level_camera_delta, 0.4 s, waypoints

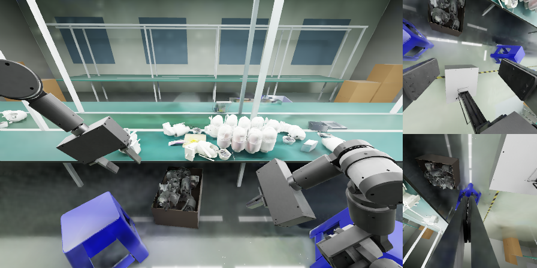R 169 430 276, -46 87 19, 1 22 -98, 0. L -254 322 352, 40 90 19, 91 -41 5, 86. Base. Head 0 30. Camera 610, 0 50 87, 100 -1 0

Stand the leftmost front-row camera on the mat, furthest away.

R500500500 L499501500 B505499498
